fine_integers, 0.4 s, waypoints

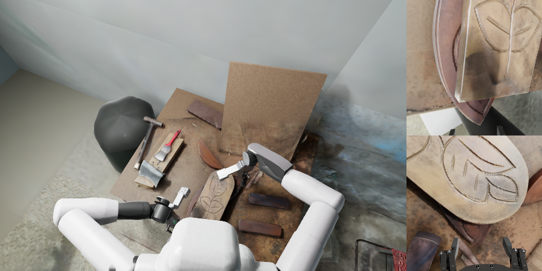R 450 -155 88, 1 7 -100, 93 37 3, 70. L 164 82 64, -21 -40 -89, -21 -87 44, 67. Camera 18 25 1260, 49 1 -87, 7 -100 2
44971,-15485,8828,-17450,-25722,-940,6980,16403,8175,6432,26723,-3452,-2201,6662

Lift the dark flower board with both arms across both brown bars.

45216,-18126,7927,-16957,-26501,-51,6932,16421,8215,6370,26734,-3449,-2202,6794
